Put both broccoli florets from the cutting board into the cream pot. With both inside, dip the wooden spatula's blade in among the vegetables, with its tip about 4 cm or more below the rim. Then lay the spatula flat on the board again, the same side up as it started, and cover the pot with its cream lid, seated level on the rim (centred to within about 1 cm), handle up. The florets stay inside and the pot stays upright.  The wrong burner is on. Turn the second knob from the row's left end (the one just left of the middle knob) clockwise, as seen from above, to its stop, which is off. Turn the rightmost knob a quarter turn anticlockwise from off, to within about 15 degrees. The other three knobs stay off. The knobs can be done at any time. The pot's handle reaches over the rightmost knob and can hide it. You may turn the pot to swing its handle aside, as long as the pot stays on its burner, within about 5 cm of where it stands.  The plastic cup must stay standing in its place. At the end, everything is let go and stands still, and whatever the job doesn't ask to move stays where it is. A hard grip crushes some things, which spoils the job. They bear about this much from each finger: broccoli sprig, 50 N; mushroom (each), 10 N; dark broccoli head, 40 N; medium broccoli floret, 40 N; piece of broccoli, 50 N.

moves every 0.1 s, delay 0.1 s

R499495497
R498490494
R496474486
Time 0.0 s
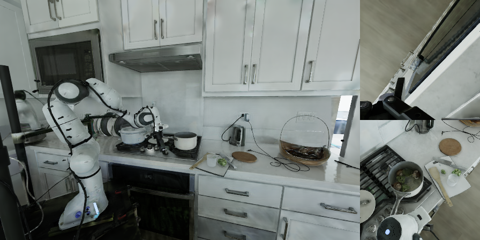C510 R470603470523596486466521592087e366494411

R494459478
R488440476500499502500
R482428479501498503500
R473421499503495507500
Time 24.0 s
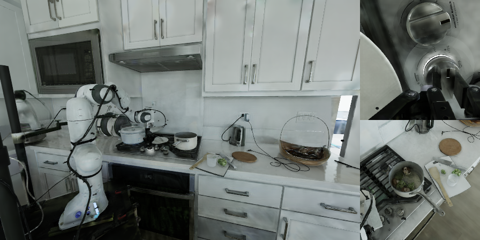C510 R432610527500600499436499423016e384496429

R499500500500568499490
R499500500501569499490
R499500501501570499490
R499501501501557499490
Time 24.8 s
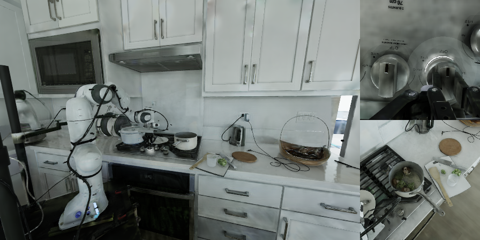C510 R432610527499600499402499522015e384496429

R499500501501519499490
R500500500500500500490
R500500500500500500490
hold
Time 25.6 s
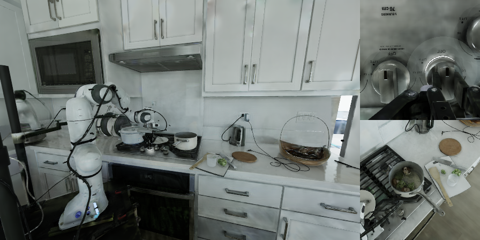C510 R432610527499600499404500527016e384496429

R500500500500500500523
R500500499500500500514
R502494498500501500505
R503488498
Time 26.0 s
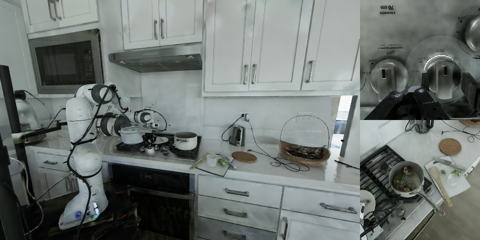C510 R432610527500600499404500527039e384496429

R505471498
R505453498
R511431493499500501540
R516415489499499501540
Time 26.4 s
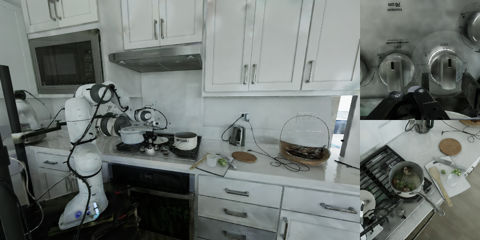C510 R435602528501600499404501528042e382495427

R527409482499499502540
R536410477499499502536
R544415474500500503527
R549420473500500503518
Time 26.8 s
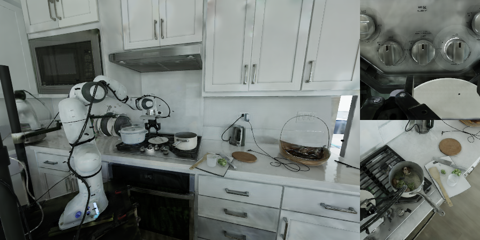C510 R446576523503600499404503529079e380494422

R553428473502504502508
R556433473504507501500
R558443473506513499500
R560451473508517497500
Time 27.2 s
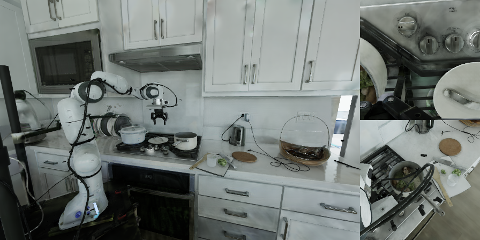C510 R466554513507600505408504538087e381494420

R560463474511523496500
R559470475513527494500
R559476478515530493500
R556479478516531492500
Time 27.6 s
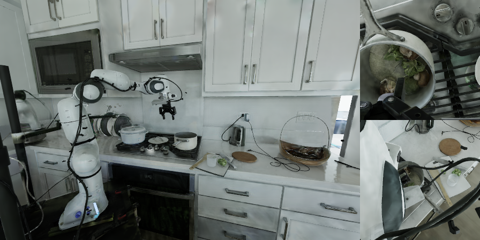C510 R484546506516598512419505558087e382494419

R547482480515528492500
R539485481513525493500
R525491485510518495500
R515494489507513497500
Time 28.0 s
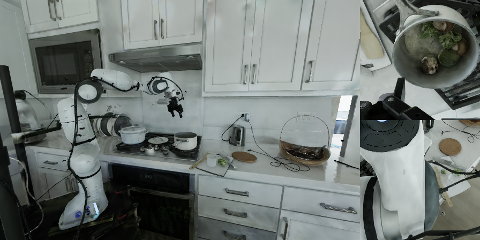C510 R499541501528594520437502578087e383494418

R505497492504508499500
R499499494503505500500
R497499495502503500500
R496500496
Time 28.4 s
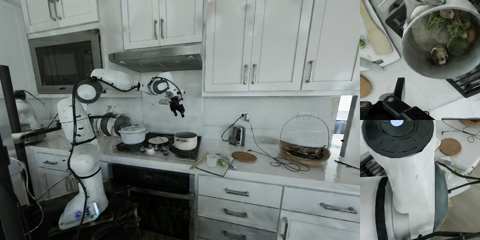C510 R502540500531593521442501581087e383494418

R496500495
R495500495
R496500496
R496500498
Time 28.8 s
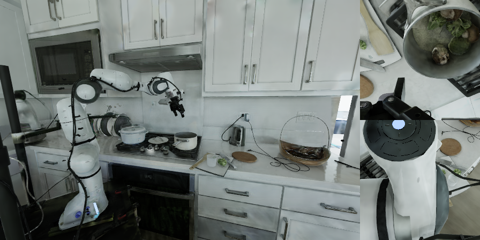C510 R502540499531593521443501582087e382494417

R497500501
R498500502
R499500503
R500500503
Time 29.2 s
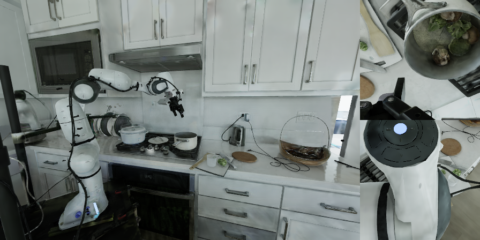C510 R501540498531593521443500582087e381494417

hold
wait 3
R505504498
R509507496500502501500
R521516490500504502500
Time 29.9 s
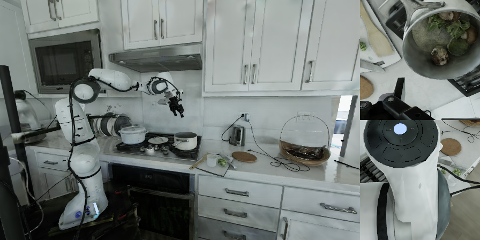C510 R501540498531593522443500582087e382494417

R531524485500506503500
R545536477499510504500
R556544471499512505500
R565549467499514505500
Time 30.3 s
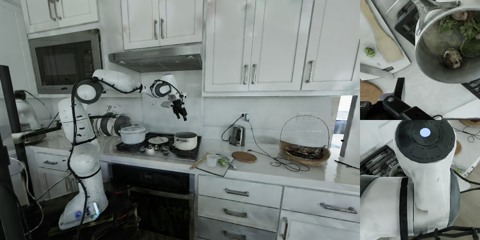C510 R510549492529594519450498587087e387495418

R570549466499515505500
R573548466500515506500
R574547468500515506500
R574547468500515506500
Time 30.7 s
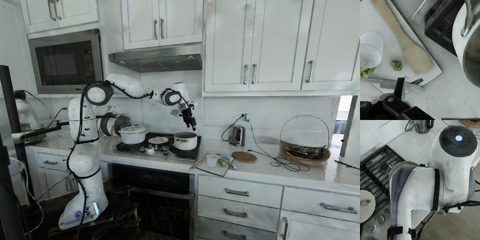C510 R528565480526595514465496593087e400498422

R575547469500515506500
R576548470500515506500
R576548470500515506500
R575548469500515506500
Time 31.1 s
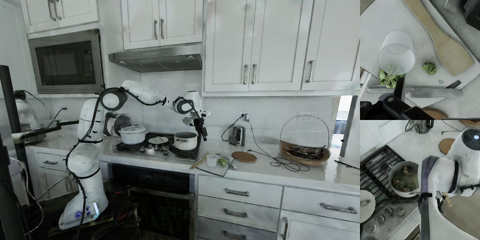C510 R550582468523597510482494598087e420509426

R574548469500515507500
R565542472500513507500
R558537476501511506500
R545526483501508505500
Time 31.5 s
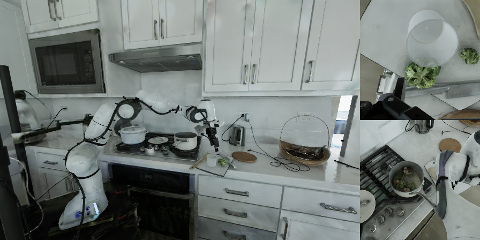C510 R565594460520598507494494600087e433520428

R534517488501506504500
R521508494500504503500
R513502497500502502500
R506499498
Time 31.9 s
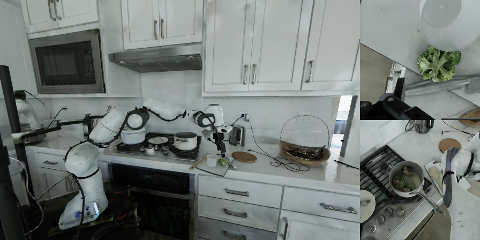C510 R573598458519598507499493600087e442530428

R503499497
R501499496500501503500
R500501496500501503500
R502501496
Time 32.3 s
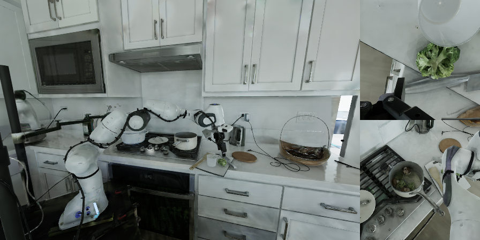C510 R573598458518598506499494600087e443532428

R503501497
R502500498
hold
hold
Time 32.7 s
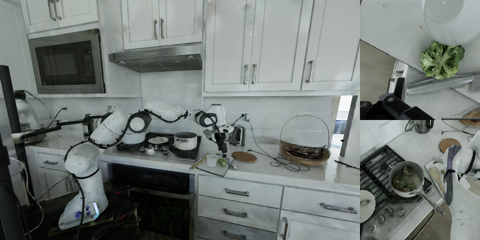C510 R574599456517598506500494600087e444533428

R499499502
R498499502
R498500501
hold
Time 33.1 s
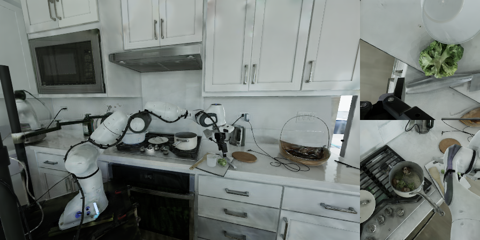C510 R574598457517598506500493600087e444534428

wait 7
R499506500
R499512501
R500522502
R503530502
R505534503
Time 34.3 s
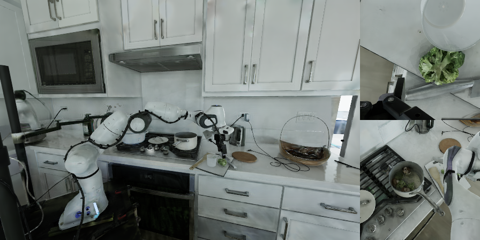C510 R573603457516599507500493600087e444534428

R507536503
R508532503
R508527503
R508522503
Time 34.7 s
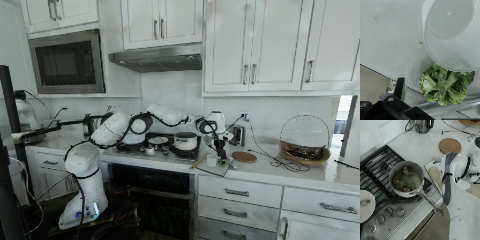C510 R573613458515599507500493600087e445536429

R508518503
R507512503
R507507502
R507503501500500498460
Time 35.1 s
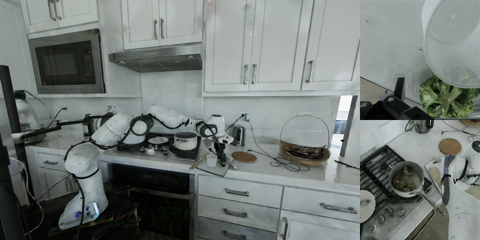C510 R574617458515599507500493600087e446537429

R507502501500500498460
R507502501500500498460
R506501501500500498460
R506502501500500498460
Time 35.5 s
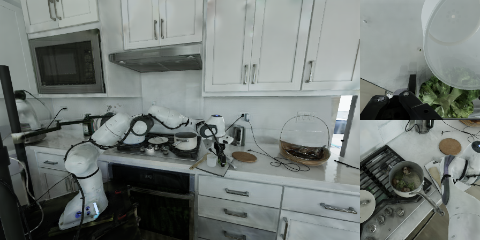C510 R574617458516599507500493600054e446538429

R505502501500500498460
R504502501500500499460
R502501500500500499460
R501496500500500500460
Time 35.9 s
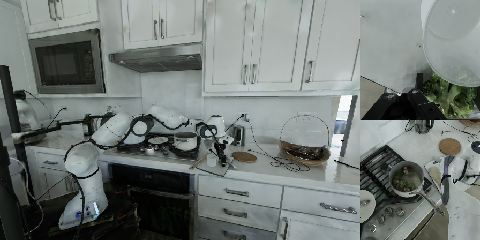C510 R575617459517598507500493600050e446538429

R500491499
R498477497
R496464495
R492453493
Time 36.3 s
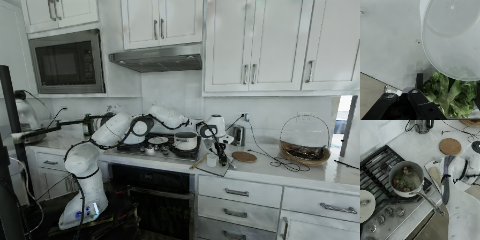C510 R576613459519598507500492600050e446537429

R488447492
R487454492
R487464493
R488478494499500503490
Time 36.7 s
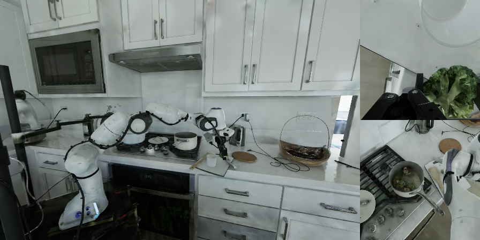C510 R576601457519598508500492600050e444534428

R490489495499500503490
R491494496498500503490
R491495496498500503490
R492495496
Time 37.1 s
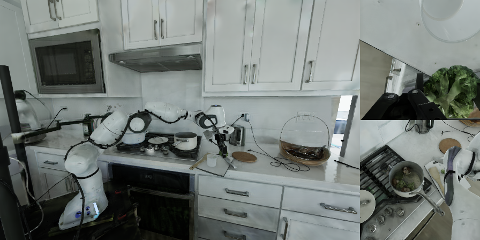C510 R575600457519598508500492600049e444533428

R492494496
R494494496
R496495497
R497496498
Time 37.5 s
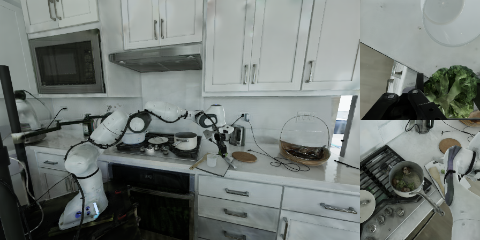C510 R573599457517598507500493600049e444533428

R498498499
hold
hold
hold
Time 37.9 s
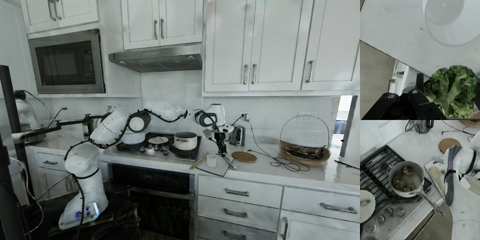C510 R573598456517598506500494600049e443532428

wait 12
R498496503500499499490
R494492507
R485481518500497499490
R477470527500496499490
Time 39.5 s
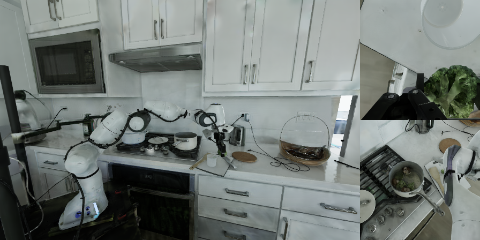C510 R571596459517598506499494600049e441529429

R465457540499495499490
R455447549499494500490
R445445556498493500490
R439447558498492501490
